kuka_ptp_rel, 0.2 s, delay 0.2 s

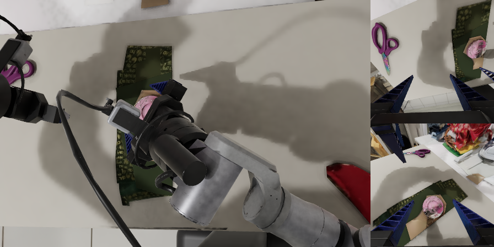R joints -29 -21 36 -122 -33 70 -91, 357 87 82, 39 69 -61, 87 -50 0, 102. L joints -71 77 -59 -105 92 88 57, 357 273 122, 0 0 -100, -23 -97 0, 100. Camera 296 -211 839, 4 26 -96, 1 -97 -26

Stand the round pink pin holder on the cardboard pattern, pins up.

R: PTP_REL {A1 -1.35, A2 -1.09, A3 0.66, A4 -0.28, A5 -0.52, A6 -0.18, A7 1.72}
R: GRIP(103.4)
